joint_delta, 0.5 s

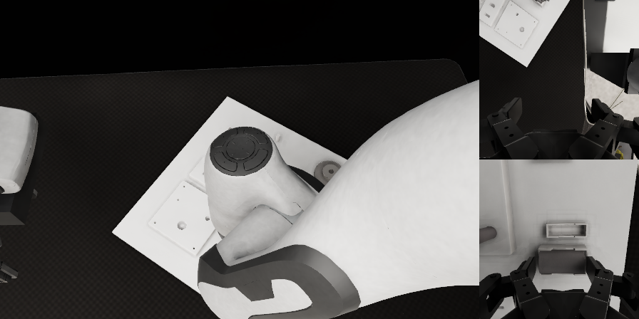R joints 11 18 19 -142 -17 158 124, 399 -3 44, 0 -1 -100, -82 57 0, 63. L joints 0 -42 0 -153 -1 111 45, 327 246 322, 0 -1 -100, -100 0 0, 85. Camera 156 5 771, 50 -1 -87, -2 -100 0

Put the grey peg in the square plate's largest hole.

R497497504497507502493522
